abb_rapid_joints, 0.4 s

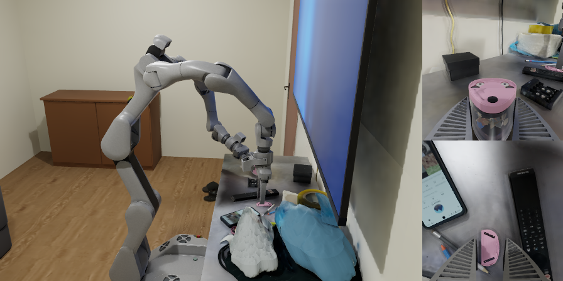R joints 56 -25 -155 -75 -32 43 11, 518 -264 33, 0 0 -100, -18 98 0, 47. L joints -1 63 121 -99 -54 -37 18, 509 87 47, 72 -61 -34, -65 -76 1, 75. Base. Camera 454 -1831 887, -10 93 -34, 99 11 0
T_ROB_R: MoveAbsJ [56.2,-25.3,-154.6,-74.6,-32.3,42.7,11.3], vmax, fine, tool0;
T_ROB_R: g_MoveTo 47.0;
T_ROB_L: MoveAbsJ [-1.4,62.7,121.0,-98.5,-54.5,-37.5,18.4], vmax, fine, tool0;
T_ROB_L: g_MoveTo 74.8;
Set_base [0.0,0.0,0.0];

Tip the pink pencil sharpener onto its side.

T_ROB_R: MoveAbsJ [54.6,-26.7,-152.9,-74.2,-33.7,42.8,12.2], vmax, fine, tool0;
T_ROB_R: g_MoveTo 48.3;
T_ROB_L: g_MoveTo 68.4;
